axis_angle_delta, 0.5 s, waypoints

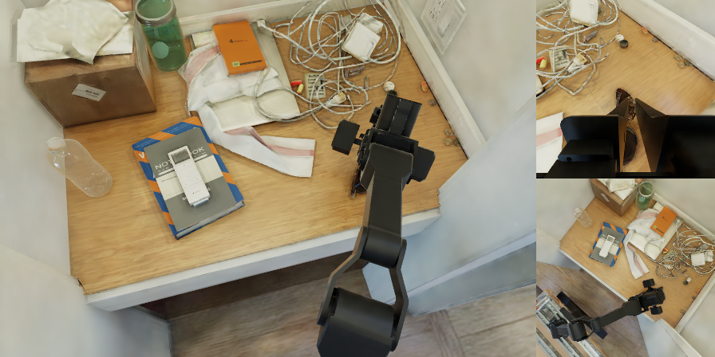R 507 -295 68, 53 -35 -77, -55 -83 0, 7. Camera 148 7 775, 42 -7 -91, -17 -99 0

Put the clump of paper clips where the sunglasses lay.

position: 2.4 -7.6 -4.1; rotation: 0.04 0.02 -1.00 3.7; gripper: 0.2
